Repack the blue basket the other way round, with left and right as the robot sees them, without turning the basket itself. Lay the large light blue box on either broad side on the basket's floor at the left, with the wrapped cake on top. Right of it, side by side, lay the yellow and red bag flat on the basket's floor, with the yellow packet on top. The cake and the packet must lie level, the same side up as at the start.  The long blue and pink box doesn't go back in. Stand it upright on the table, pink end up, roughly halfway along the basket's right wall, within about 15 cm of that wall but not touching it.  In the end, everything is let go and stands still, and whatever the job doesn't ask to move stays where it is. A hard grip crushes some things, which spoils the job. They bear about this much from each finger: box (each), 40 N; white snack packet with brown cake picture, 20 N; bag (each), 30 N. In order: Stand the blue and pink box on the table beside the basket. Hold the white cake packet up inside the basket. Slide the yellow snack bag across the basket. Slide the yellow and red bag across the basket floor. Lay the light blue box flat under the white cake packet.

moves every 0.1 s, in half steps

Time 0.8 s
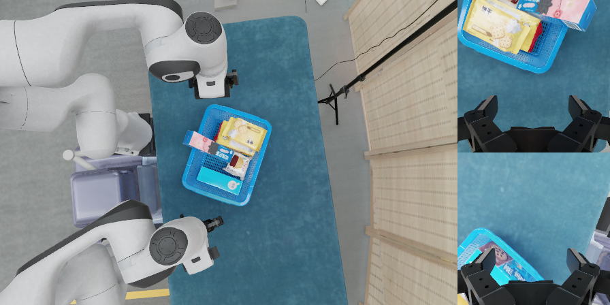C585 R477713214511599490410506457085e367625166 L487708321501600497400501494085e372620296

R466542660490456494500 L512506512
R467542662489454495500 L510506511
R470540669490454497500 L508504510
R472538673488454497500 L506506509
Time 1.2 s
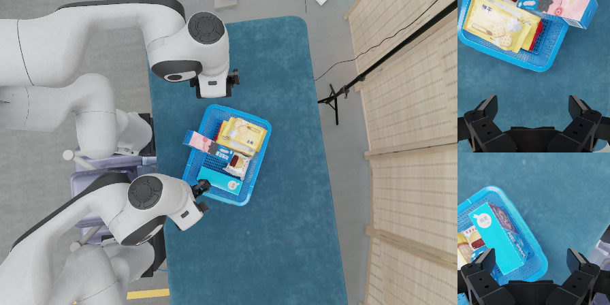C585 R470718237519598488424507436085e373622168 L488708321501600498400501495085e373620296

R474540674488454497500 L506504506
R477540673486454496500 L502504504
R476542675486454496500
R475542676486454496500
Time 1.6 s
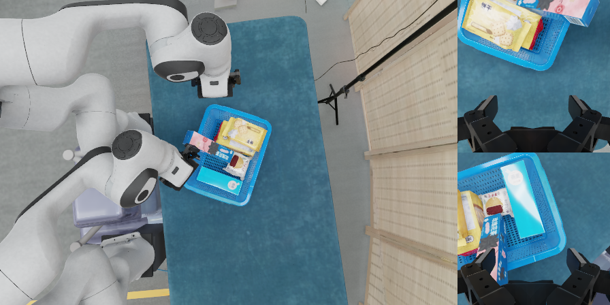C585 R465723260527595486442505418085e385618177 L488709322500600499400500496085e374619296

R476542675488454497500
R479542672489456498500
R492534633492470502500
R499528593495482504500
